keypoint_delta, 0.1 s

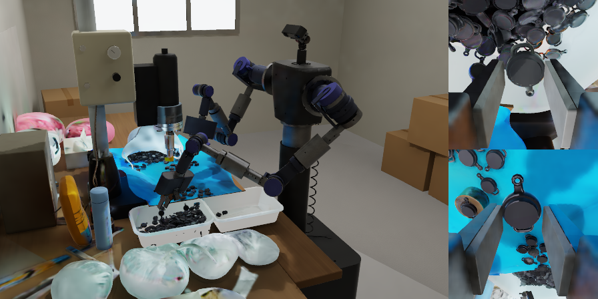R -148 709 1909, -22 93 -29, 95 15 -27, 25. L -256 801 1515, -44 89 11, -64 -22 -73, 26. Camera 930, 0 34 94, 100 0 0

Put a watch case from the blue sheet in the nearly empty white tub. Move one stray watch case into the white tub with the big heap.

R500500500510502497489499503 L472495484497495502477492487
